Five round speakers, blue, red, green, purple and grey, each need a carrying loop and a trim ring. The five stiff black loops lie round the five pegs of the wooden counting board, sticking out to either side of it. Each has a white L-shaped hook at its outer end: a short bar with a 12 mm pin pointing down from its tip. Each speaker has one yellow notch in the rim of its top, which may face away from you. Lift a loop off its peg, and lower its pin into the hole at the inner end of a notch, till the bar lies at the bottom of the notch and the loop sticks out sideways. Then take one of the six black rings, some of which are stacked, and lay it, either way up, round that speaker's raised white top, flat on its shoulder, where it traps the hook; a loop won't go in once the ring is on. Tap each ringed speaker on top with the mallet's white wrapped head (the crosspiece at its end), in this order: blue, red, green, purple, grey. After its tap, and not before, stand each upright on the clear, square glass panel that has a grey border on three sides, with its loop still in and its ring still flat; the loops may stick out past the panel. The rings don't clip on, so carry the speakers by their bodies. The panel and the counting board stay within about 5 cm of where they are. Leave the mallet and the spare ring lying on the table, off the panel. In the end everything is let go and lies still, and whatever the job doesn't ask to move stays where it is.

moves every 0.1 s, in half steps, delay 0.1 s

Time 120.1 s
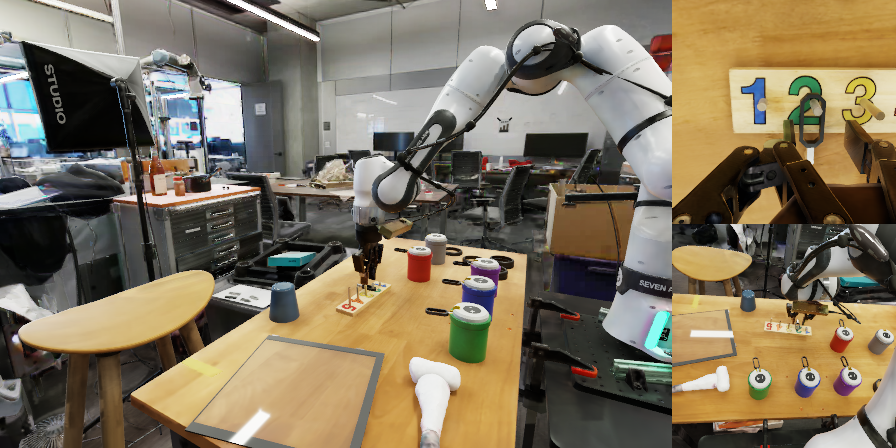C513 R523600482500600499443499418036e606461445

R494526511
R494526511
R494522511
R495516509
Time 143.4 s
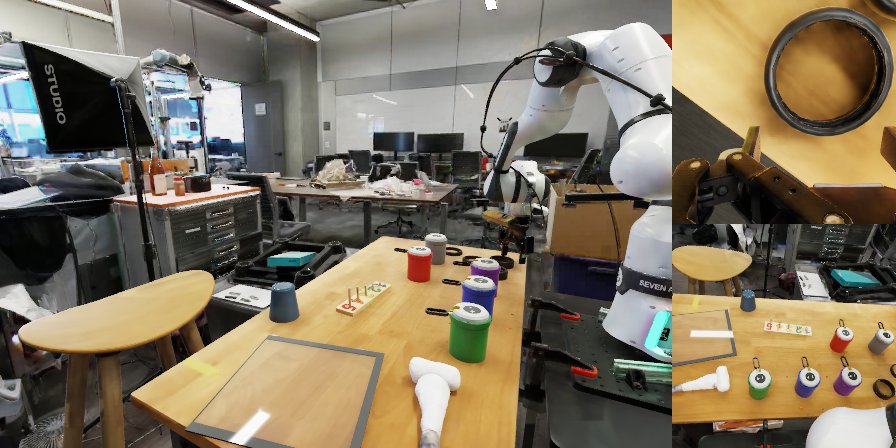C513 R656606539500600500478500598082e644456462

R481500507500482500500
R482500505500480500500
R482500503500484500500
R484500499501490498500
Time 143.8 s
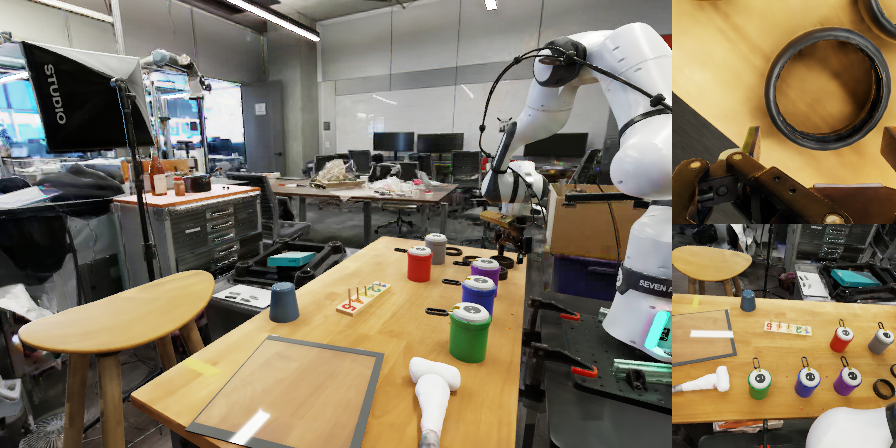C513 R653607539499600500470500595082e643456462

R484500497
R483500495
R483498493
R482498492
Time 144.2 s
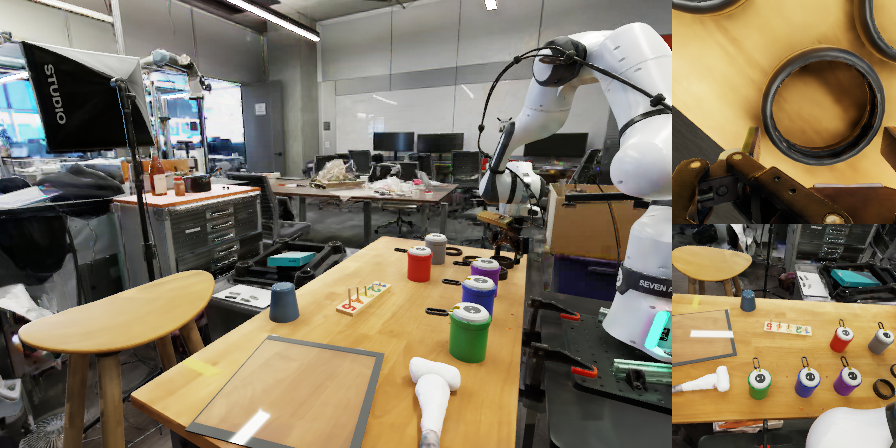C513 R650607539499600501468499595082e643456462

R487496494
R485496493
R486496491
R488496492
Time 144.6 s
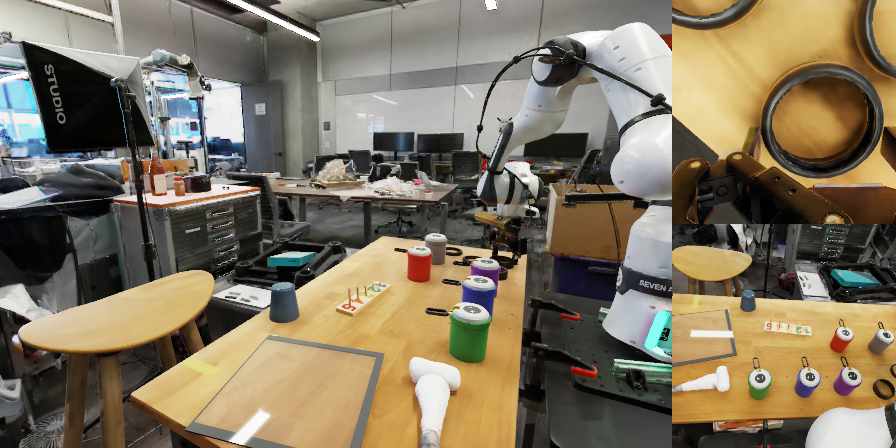C513 R648607539499600501467499594082e642456462

R486494491
R484494491
R487492494
R491492495
